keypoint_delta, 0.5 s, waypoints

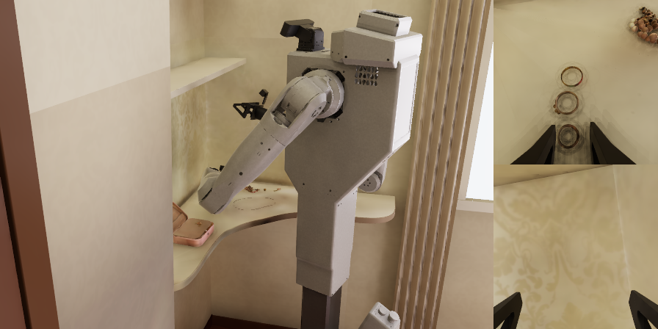R -31 471 2051, -88 -26 39, 34 20 92, 90. L -110 874 2010, 16 65 74, 95 11 -30, 28. Camera 891, 0 34 94, 100 0 0

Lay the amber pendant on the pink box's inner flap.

R500500500501501504498499496 L637443541466502510472502493
